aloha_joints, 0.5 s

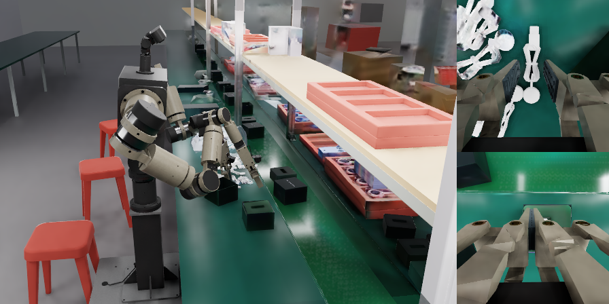R joints 148 -102 41 98 15 -123 -123, 431 -238 157, 44 0 -90, 0 -100 0, 0. L joints -114 -114 161 -88 0 109 -53, 357 86 36, 20 -7 -98, -34 -94 0, 30. Camera 93 -1769 858, 13 93 -34, 99 -14 0
[-1.988, -1.987, 2.811, -1.538, 0.000, 1.904, -0.927, 0.40, 2.586, -1.786, 0.715, 1.709, 0.260, -2.153, -2.138, 0.00]

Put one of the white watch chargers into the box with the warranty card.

[-1.953, -2.000, 2.793, -1.524, 0.046, 1.893, -0.896, 0.38, 2.586, -1.786, 0.715, 1.709, 0.260, -2.153, -2.138, 0.00]
